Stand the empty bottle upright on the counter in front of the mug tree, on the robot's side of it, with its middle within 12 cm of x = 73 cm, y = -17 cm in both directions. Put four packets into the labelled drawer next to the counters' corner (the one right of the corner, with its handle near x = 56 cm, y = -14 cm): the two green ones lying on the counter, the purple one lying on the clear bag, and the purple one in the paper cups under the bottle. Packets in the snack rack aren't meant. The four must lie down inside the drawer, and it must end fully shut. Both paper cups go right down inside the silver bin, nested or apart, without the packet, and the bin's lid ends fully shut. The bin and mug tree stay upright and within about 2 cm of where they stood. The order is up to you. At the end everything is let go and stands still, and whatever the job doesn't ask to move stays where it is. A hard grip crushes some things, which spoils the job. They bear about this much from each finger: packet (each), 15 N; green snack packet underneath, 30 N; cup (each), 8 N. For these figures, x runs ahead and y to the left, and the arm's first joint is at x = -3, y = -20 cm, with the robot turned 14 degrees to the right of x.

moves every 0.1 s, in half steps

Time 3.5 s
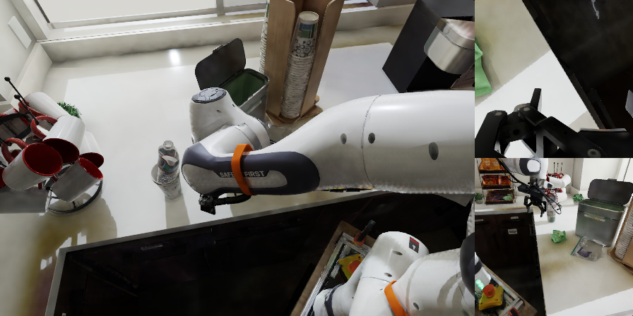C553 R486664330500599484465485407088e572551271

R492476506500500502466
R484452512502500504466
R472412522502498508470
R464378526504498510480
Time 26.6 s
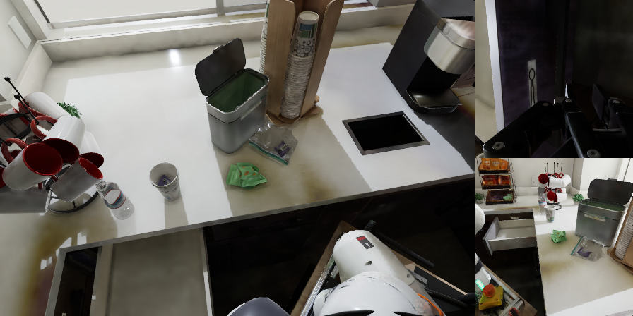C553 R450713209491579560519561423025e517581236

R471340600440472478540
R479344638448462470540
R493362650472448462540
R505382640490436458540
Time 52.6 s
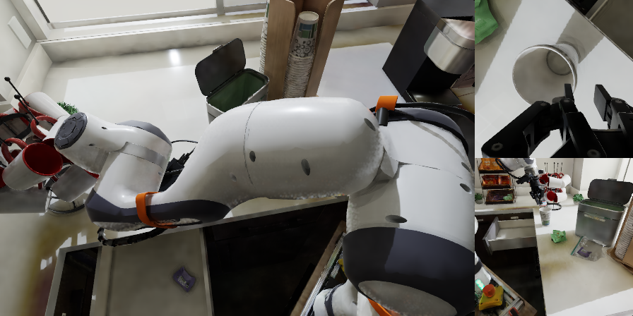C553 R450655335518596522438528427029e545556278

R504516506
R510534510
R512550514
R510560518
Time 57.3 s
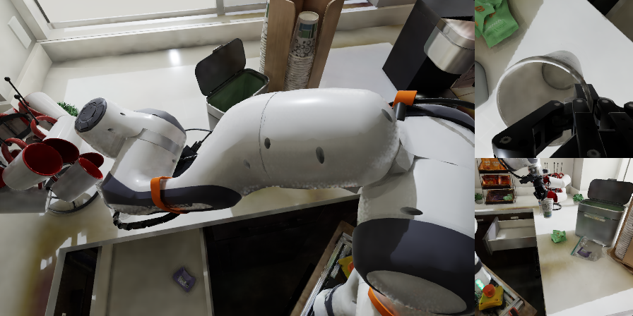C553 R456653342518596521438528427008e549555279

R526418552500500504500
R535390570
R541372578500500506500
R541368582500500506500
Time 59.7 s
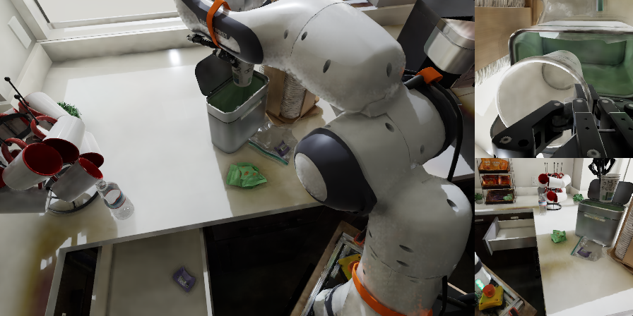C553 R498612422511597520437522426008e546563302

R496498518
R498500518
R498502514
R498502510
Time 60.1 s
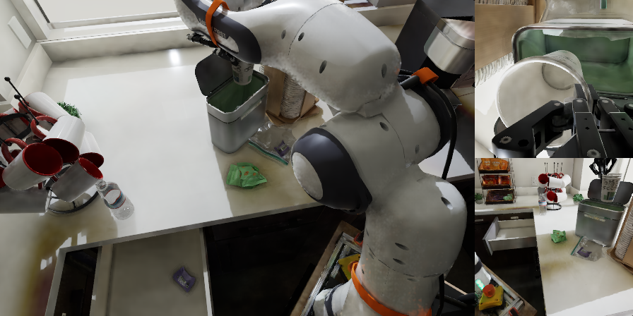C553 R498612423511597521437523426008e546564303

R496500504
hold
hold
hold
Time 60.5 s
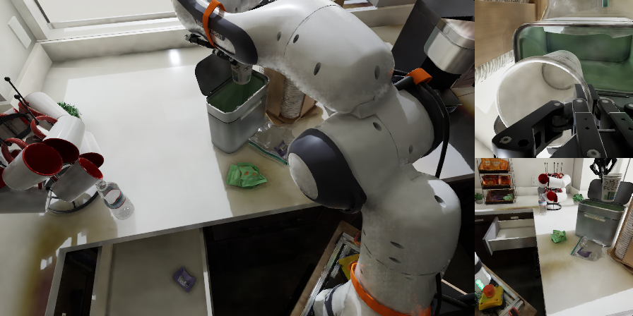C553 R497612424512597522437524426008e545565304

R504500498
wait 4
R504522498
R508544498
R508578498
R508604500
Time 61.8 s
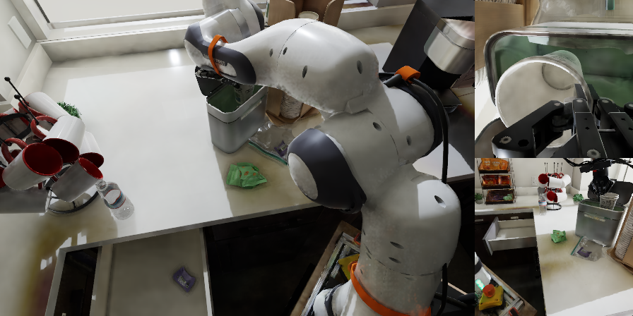C553 R499637425512597520438523425008e544565304

R498624490
R498622492
R496606492
R496590492
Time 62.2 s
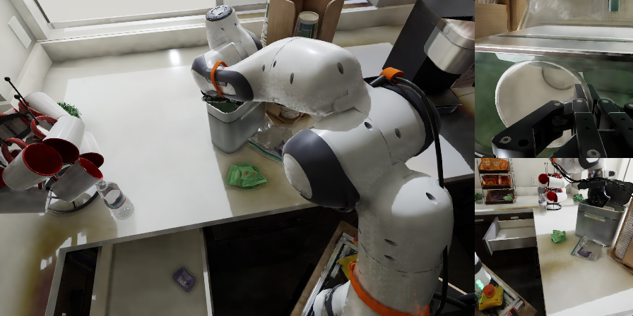C553 R500653425513597520438523425008e543566305

R494566494
R492548494
R490528494
R490516494
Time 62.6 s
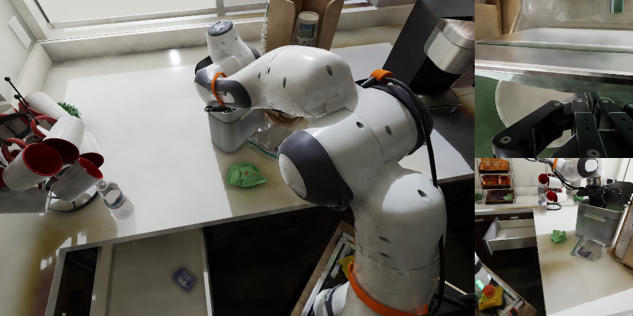C553 R500662424513597520438524425008e542567306

R490508494504502504521
R490506494504502504521
R490506494504502504518
R492506494504502502509
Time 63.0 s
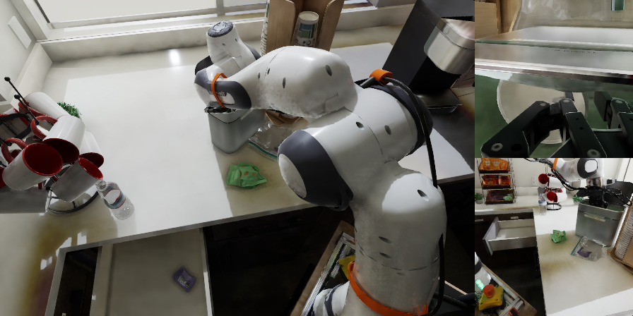C553 R499662425512597521438524425029e542567306

R492504492
R496502492
R500498494
R504494496
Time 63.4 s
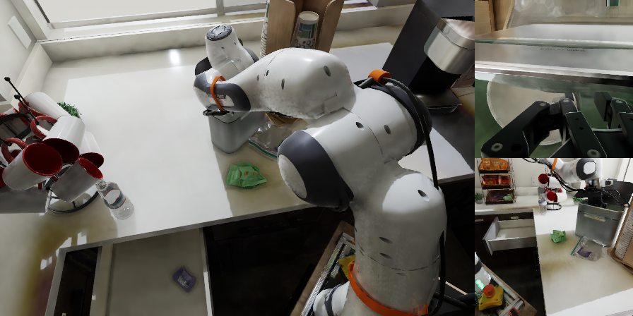C553 R498664424512597521437524426030e542567306

R506492498
R506494498
R504496498
hold
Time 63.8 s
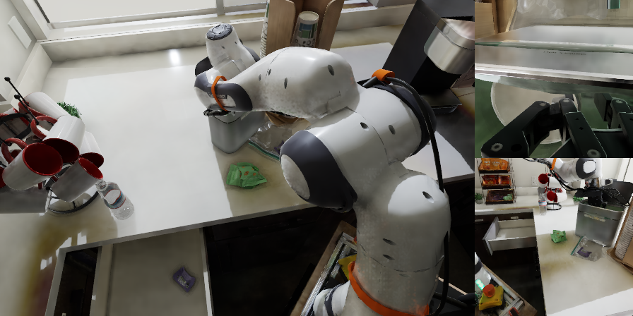C553 R499662424512597522437525426030e542567305

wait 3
R496478498
R492454494
R488424488
R486400484
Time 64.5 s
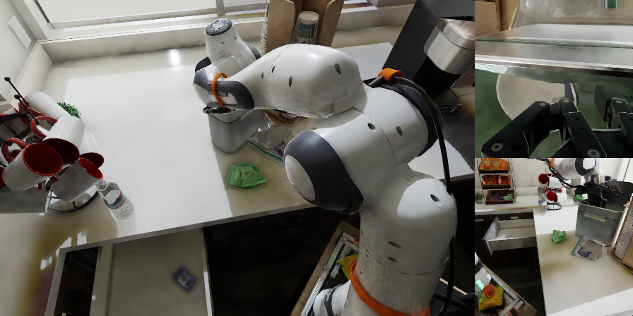C553 R498657423511597523437525426030e544565303

R486374484
R486358484
R486348490504502500477
R482344494508502500477
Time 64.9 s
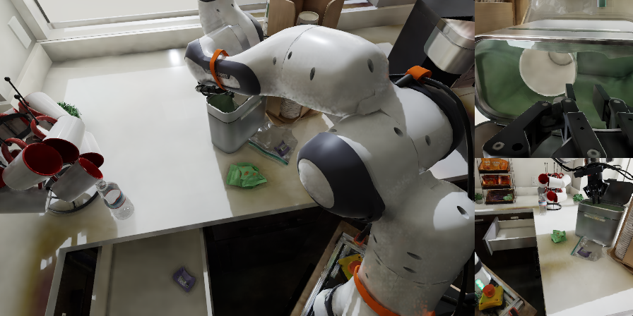C553 R496639421511597524437525426026e547562300

R478346500518504502481
R472348502524504502491
R458356510530506504500
R448364518534506504500
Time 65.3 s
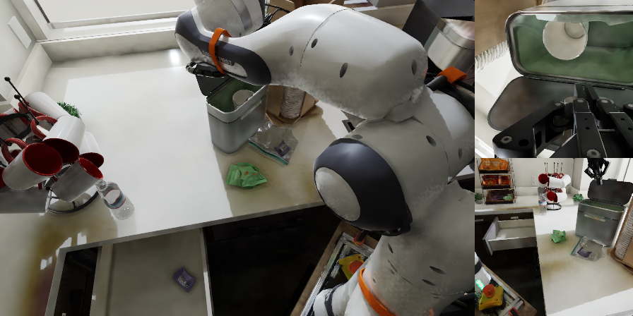C553 R492612421509592538435534432007e550559295

R418408541532506504500
R391450565532506504500
R373492585528506504500
R361518603528506502500
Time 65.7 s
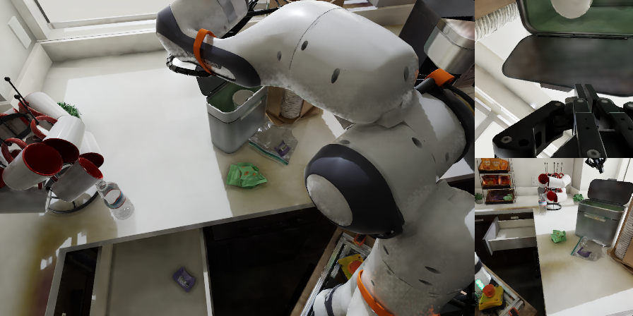C553 R479602426506585552431541440007e546561296

R383550593522504498500
R407570577518504498500
R444582552512502496500
R472582532508502498500
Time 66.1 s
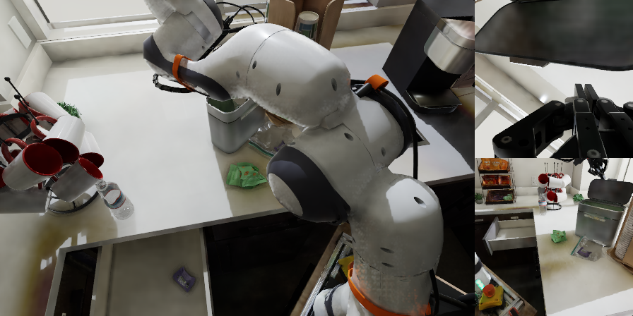C553 R467613435506581558430545445007e536568302

R490568518
R500558508
R502536504
R502520504
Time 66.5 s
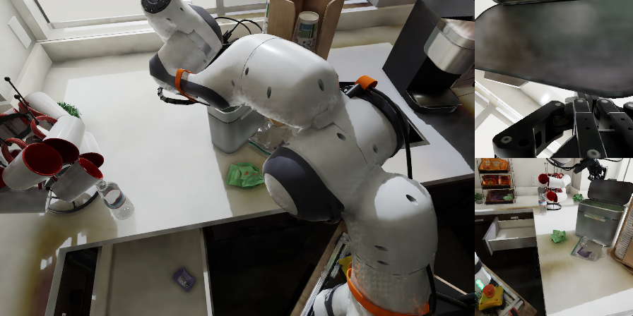C553 R466621436507581559430545445007e535569303

R500508502
hold
hold
hold
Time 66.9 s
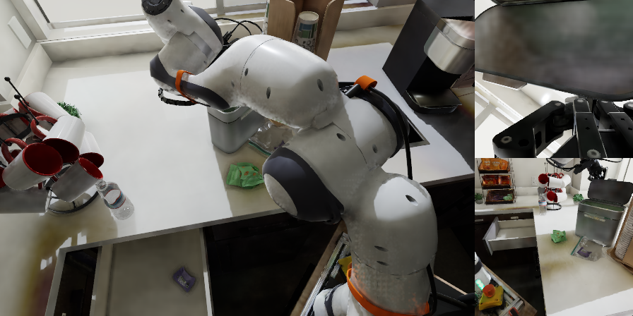C553 R466621436507580559430546446007e535569303

hold
R498504502
R498504502
R498502504
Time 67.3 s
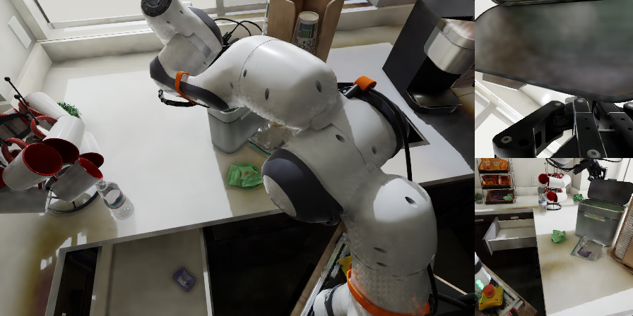C553 R466621436507580559430546446007e535569302

R498502504
R498502504
R498502504
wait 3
R514490490496498500500
R528480476492496500500
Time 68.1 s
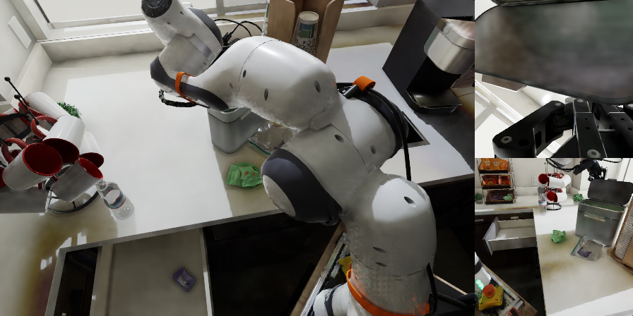C553 R466622437507580559430547446007e535569302

R544472460486494502500
R558468444480492502500
R569472431476492502500
R573478423472490504500
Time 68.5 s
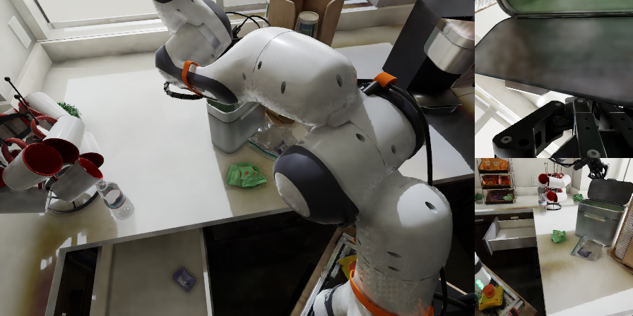C553 R473617434506583555430543443007e540565300

R573490417468490504500
R573500413466488504500
R571512413464488504500
R567520413464486506500
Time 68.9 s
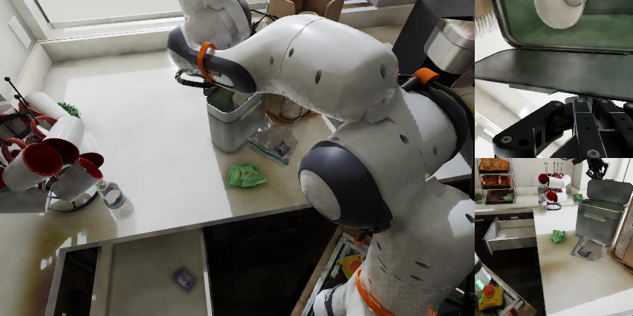C553 R483617426503590544431534436007e547560296

R563530414462486506500
R559538416462486506500
R549542422464488506500
R541542428468488506500
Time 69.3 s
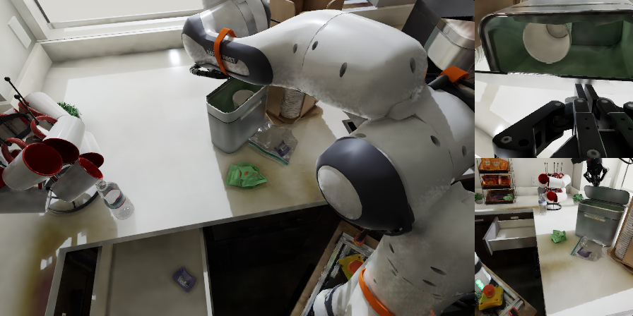C553 R492622419500596529433521429007e551558295

R530540438472490506500
R524538444474490506500
R518534450478492506500
R514530454478492506500
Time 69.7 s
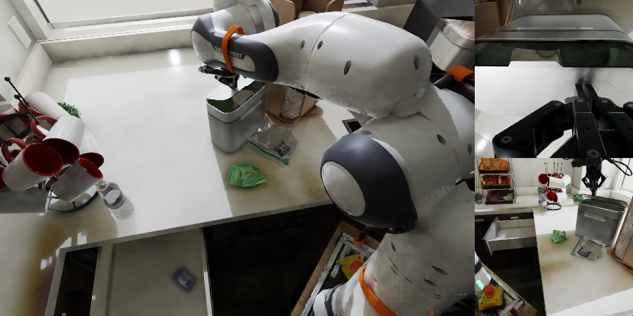C553 R496629415497598519433513426007e553558295

R512528458480492506500
R510526462482492506500
R506518468486492504500
R502510474490494504500
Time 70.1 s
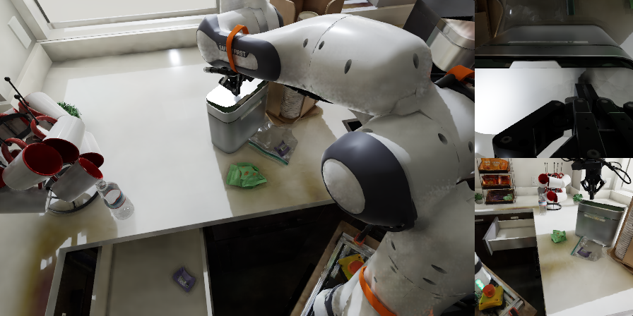C553 R498633412496599513434507425007e553558295

R498502476492494502500
R496500478492494502500
R496498478492494502500
R494498480494494504500
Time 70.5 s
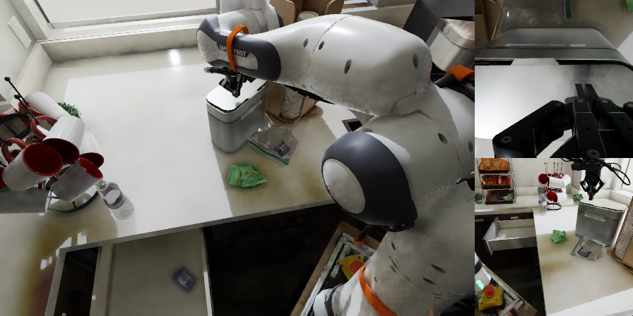C553 R498633411496599512435506424007e553558295

R496496484496496502500
R498494488
R500494492
R502494494
